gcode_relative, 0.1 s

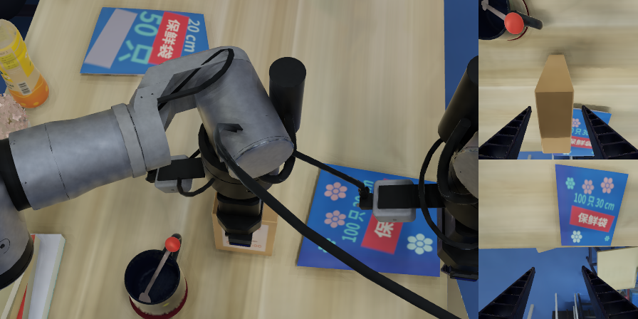R 389 -233 206, -1 0 -100, 100 0 -1, 68. L 419 18 132, 0 0 -100, 100 0 0, 71. Camera 136 -10 884, 44 6 -90, 14 -99 0

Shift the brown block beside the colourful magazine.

T1 G91 G1 X0.0 Y0.0 Z0.0 A0.0 B0.0 C0.0 S69.3
T2 G91 G1 X-0.3 Y0.1 Z-0.3 A0.0 B0.0 C0.0 S69.7
